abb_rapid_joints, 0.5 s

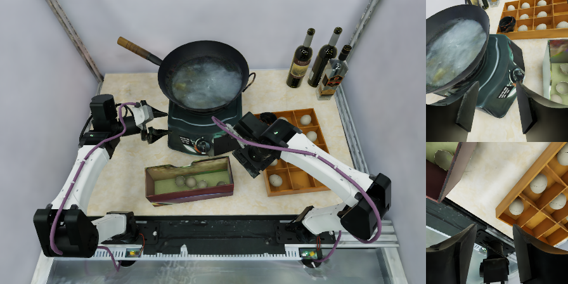R joints 46 77 73 -70 5 3, 183 -138 171, 24 14 -96, 67 -74 5, 53. L joints -1 68 54 -16 65 44, 306 156 255, 35 -91 -21, -92 -29 -26, 57. Camera -154 -25 959, 48 3 -88, 0 -100 -4
T_ROB_R: MoveAbsJ [46.3,77.3,73.5,-70.5,5.5,2.9], vmax, fine, tool0;
T_ROB_R: g_MoveTo 52.7;
T_ROB_L: MoveAbsJ [-1.0,68.2,54.3,-16.0,64.5,43.6], vmax, fine, tool0;
T_ROB_L: g_MoveTo 57.4;

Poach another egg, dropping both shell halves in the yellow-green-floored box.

T_ROB_R: MoveAbsJ [30.8,70.6,58.7,-64.7,-0.5,-11.4], vmax, fine, tool0;
T_ROB_R: g_MoveTo 52.6;
T_ROB_L: MoveAbsJ [-4.6,86.0,66.8,2.7,70.7,37.6], vmax, fine, tool0;
T_ROB_L: g_MoveTo 57.8;
